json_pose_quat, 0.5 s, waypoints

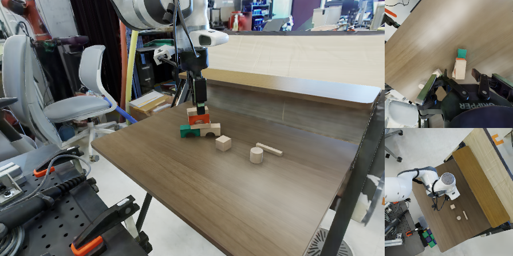R 664 38 92, 0 -1 -100, 54 84 -1, 76. Camera 282 -396 323, 56 69 -45, 75 -66 -8
{"arm": {"position": [0.664, 0.038, 0.092], "rotation": [0.001, 0.283, 0.959, -0.007], "gripper": 0.076}}

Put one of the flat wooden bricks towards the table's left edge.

{"arm": {"position": [0.664, 0.041, 0.092], "rotation": [0.000, 0.285, 0.959, 0.001], "gripper": 0.004}}
